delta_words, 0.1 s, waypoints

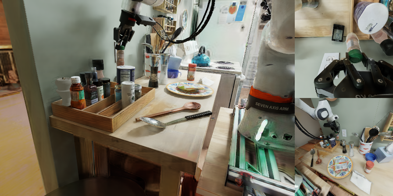R -132 61 873, -30 94 16, -47 0 -88, 40. Camera 293, 1 35 94, 100 -3 0

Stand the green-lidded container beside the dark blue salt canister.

R left 30 down 30 near 29 ccw 2 close 39
